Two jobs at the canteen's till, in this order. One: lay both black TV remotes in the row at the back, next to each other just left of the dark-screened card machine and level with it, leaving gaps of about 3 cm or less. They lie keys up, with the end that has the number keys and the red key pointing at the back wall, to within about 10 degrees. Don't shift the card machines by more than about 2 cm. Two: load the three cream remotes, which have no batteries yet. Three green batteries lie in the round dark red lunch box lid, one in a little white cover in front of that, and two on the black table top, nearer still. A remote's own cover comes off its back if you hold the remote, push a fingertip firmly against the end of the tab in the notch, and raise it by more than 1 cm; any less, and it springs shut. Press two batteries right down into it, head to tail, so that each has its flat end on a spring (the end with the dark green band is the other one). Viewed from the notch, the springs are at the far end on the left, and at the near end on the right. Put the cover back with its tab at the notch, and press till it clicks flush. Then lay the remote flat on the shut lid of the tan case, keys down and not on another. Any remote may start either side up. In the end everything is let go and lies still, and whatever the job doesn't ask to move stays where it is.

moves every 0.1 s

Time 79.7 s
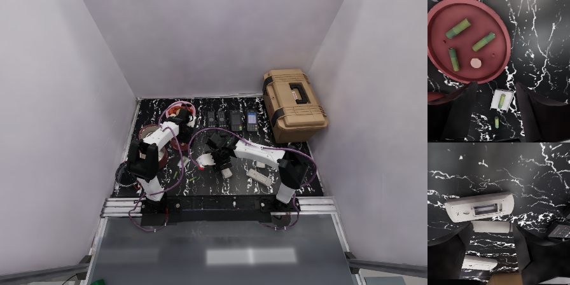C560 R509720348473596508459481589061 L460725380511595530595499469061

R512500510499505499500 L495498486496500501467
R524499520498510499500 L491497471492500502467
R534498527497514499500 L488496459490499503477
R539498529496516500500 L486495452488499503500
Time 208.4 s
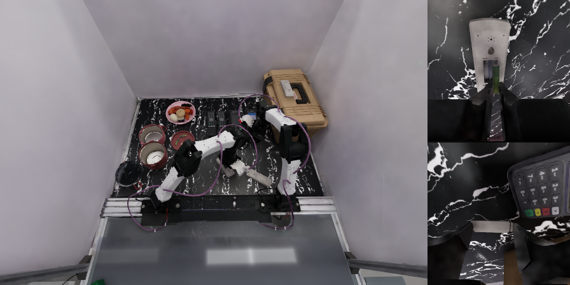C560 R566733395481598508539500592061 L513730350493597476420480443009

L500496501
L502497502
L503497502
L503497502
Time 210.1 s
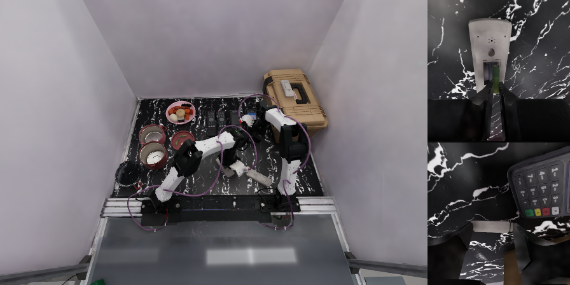C560 R566733395481598508539500592061 L513731350493597476420480443009

L501505500
L501505499
L501505497
L501505495
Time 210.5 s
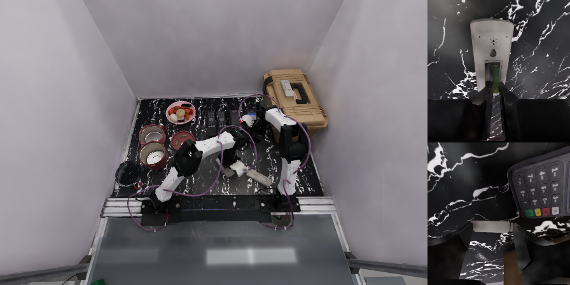C560 R566733395481598508539500592061 L513732350493597477420480443009

L502505493
L502504494
L501503496
L500502498
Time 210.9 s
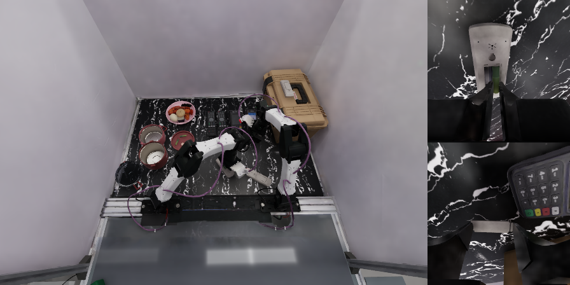C560 R566733395481598508539500592061 L514732349492597477419480444009

L499502498
L499502498
L500501498
L500500499
hold
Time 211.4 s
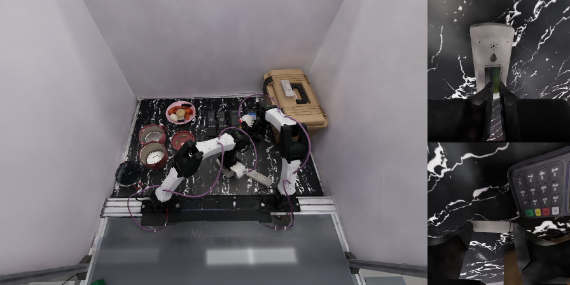C560 R566733395481598508539500592061 L514733349493597477419481444009

hold
hold
hold
hold
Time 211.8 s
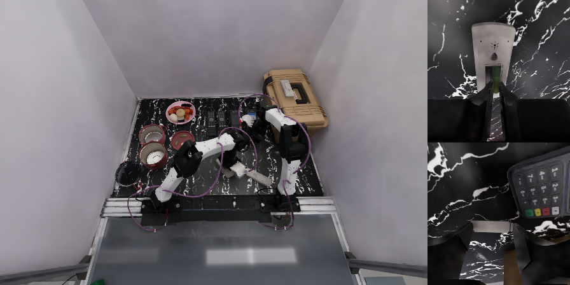C560 R566733395481598508539500592061 L514732349493597477420481443009

hold
L500501499499500500514
L500501499499500500506
L500501499499500500505
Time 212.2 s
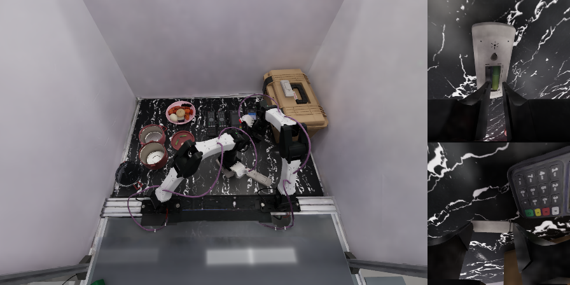C560 R566733395481598508539500592061 L514732349493597477420481443018

hold
hold
hold
hold
hold
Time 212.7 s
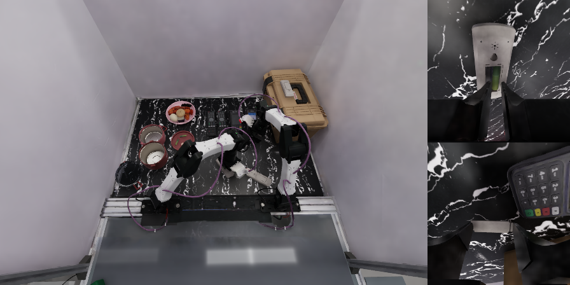C560 R566733395481598508539500592061 L514732349494597477420481443015

hold
L501489501502500497500
L503477502504500494500
L503477502504500494500
L503481502503500495500
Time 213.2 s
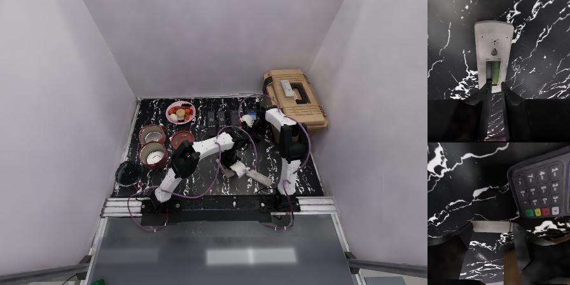C560 R566733395481598508539500592061 L514728349498598479419486443015

L500490503502502494500
L498498503502505493500
L497499504503507489500
L500495507504509486500
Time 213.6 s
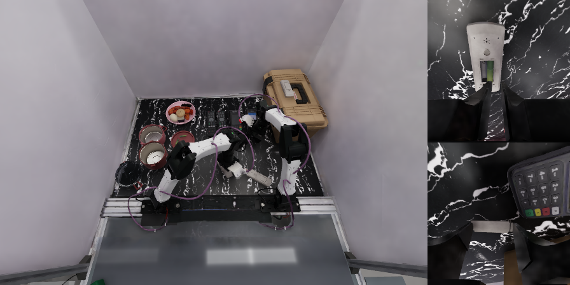C560 R566733395481598508539500592061 L513728347499598479418488445015

L504494511504507487500
L507495512504505490500
L508502510503503494485
L506508507502502496485
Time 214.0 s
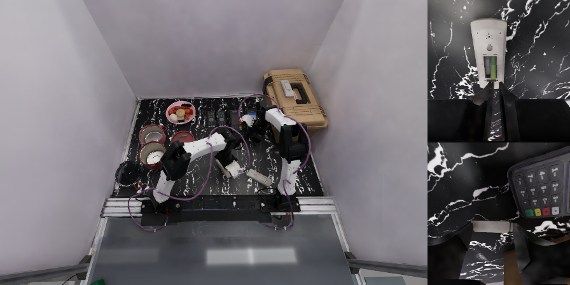C560 R566733395481598508539500592061 L513726348507598481415497448008

L504507506501502497492
L503508505501502498500
L504509506501502498500
L503509506
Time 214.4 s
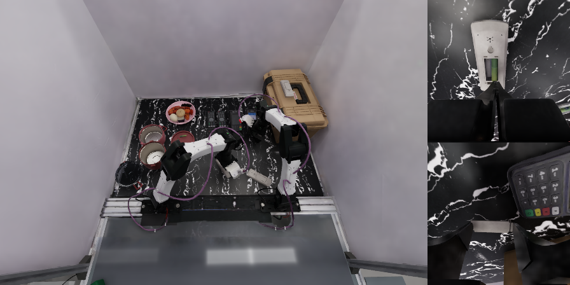C560 R566733395481598508539500592061 L513728348508598481414498448000

L502508505
L502507505
L502506505
L502505505
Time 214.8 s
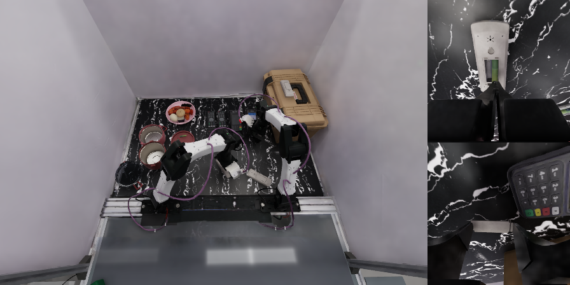C560 R566733395481598508539500592061 L513728348509598482414498449000

L502505505
L501504504
L500504503
L499504502
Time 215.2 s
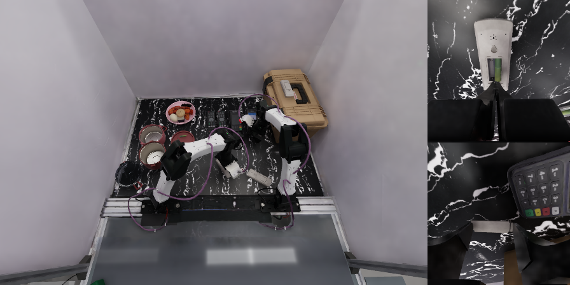C560 R566733395481598508539500592061 L514728349510598483414500450000

L499504500
L499504499
L499504499
L499503499
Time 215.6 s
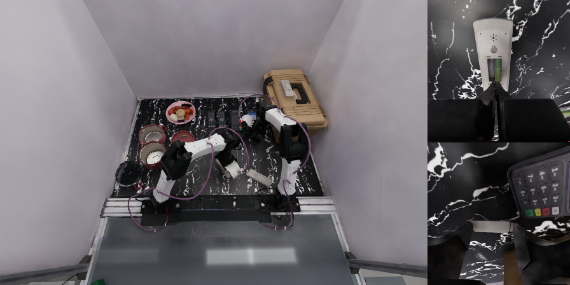C560 R566733395481598508539500592061 L514729350510598482414500450000

hold
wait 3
L500502500
L500505500
L500508501
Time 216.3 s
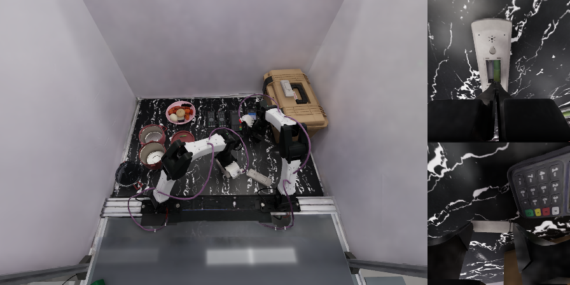C560 R566733395481598508539500592061 L513730349509598482414499450000

L500510501
L501507501
L501504502
L500504501
L500504501
L498510499499499501500
L496516497498499503500
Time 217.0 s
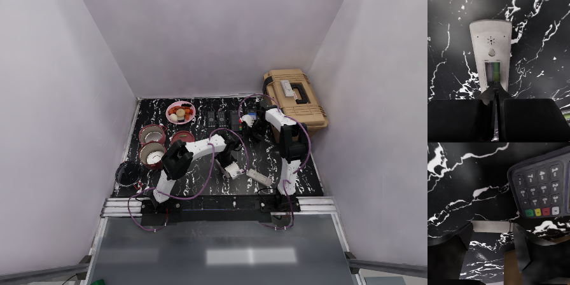C560 R566733395481598508539500592061 L513732349509598482414499450000

L494522495497499504500
L492527494496499505500
L490531492495499507500
L489533491494499507500
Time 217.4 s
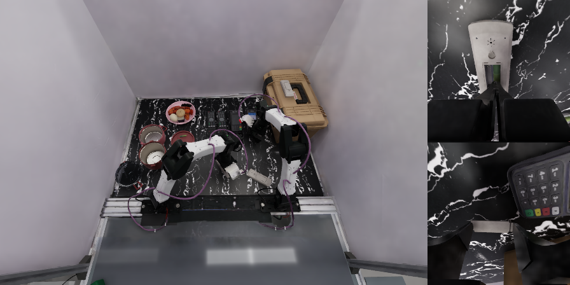C560 R566733395481598508539500592061 L513733350509598482414499450000

L489532491494500508500
L488532490493500508500
L487535489493500509500
L486538488492500509500
L485540488492500510500
L484543487492500511500
L485543487491500511500
L485543487492500510500
L485542487492500510500
L485541487492500510500
L486541488492500510500
L486541488492500510500
L486540488492500510500
L486541488492500510500
L485541488492500510500
L489526491494500507500
L493511494496500505500
L496499496497500503500
L499486499499500501500
L500478499
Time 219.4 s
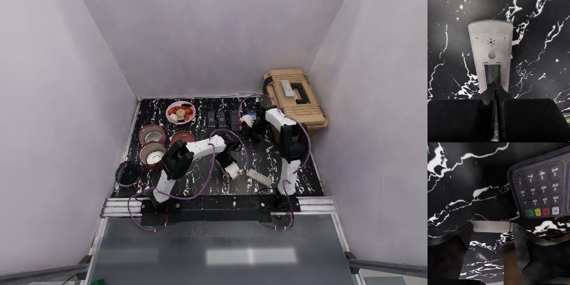C560 R566733395481598508539500592061 L513733350509598482414498450000

L500469499
L500463500
L499461499
L497470497
